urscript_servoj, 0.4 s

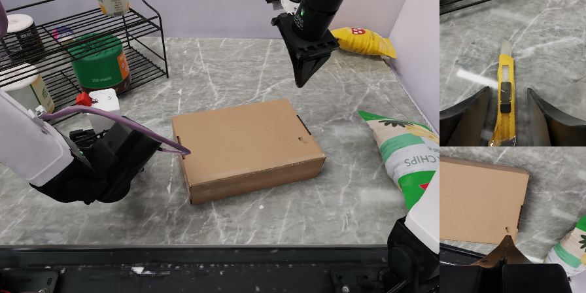R joints 19 100 91 -65 -1 -4, 332 -185 164, 26 12 -96, 40 -92 0, 0. L joints -52 94 23 18 -61 -48, 269 177 19, 87 31 -38, 33 -94 -2, 54. Camera -148 -18 495, 68 -4 -73, -2 -100 3
servoj([0.3379, 1.7474, 1.5882, -1.1346, -0.0197, -0.0650]) # right
rq_move(255) # right
servoj([-0.9094, 1.6416, 0.4061, 0.3122, -1.0729, -0.8340]) # left
rq_move(94) # left

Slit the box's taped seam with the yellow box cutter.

servoj([-0.9090, 1.6547, 0.4072, 0.3363, -1.0752, -0.8335]) # left
rq_move(91) # left
